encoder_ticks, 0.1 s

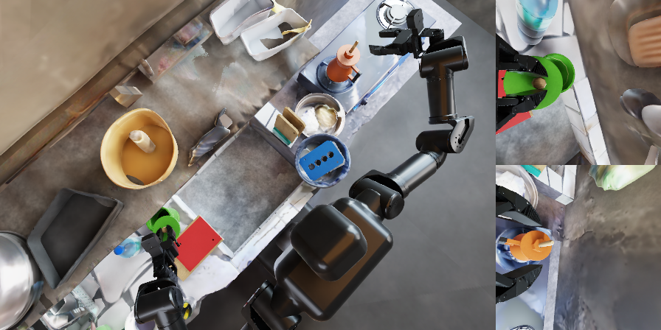R joints 42 -73 -72 -73 -34 45 63, 372 -756 457, 76 8 -64, 10 -99 0, 70. L joints 14 73 27 -123 87 65 8, 445 360 332, 59 -24 -77, -37 -93 1, 24. Camera 245 97 1472, 13 -13 -98, -71 -70 0
2530,1219,1230,1215,1657,2559,2761,70,2204,2882,2355,646,3036,2787,2144,24

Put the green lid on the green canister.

2530,1219,1230,1215,1657,2559,2761,70,2170,3141,2128,733,3145,2504,2132,0
